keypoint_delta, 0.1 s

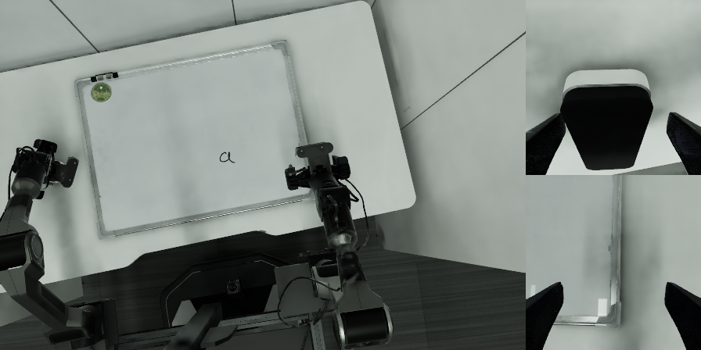R 116 1219 152, -9 89 44, 98 0 21, 99. L -599 1342 152, -35 93 3, -20 -4 -98, 100. Camera 1363, 0 99 10, 100 0 0

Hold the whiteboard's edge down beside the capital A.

R500500500495500499504500501 L498458504499502500501497509
